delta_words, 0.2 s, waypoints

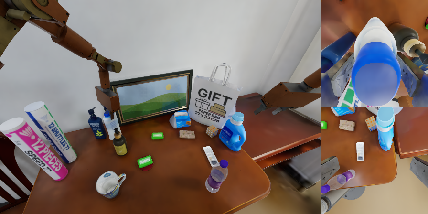R 446 354 426, -16 94 31, 98 13 13, 84. L -287 482 555, -9 99 -10, 73 0 -69, 43. Base. Camera 716, 0 61 79, 100 0 0

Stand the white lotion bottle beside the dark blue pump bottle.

R right 0 tipaway 0 close 1 L left 8 down 12 away 27 tipaway 1 close 11 B500500500
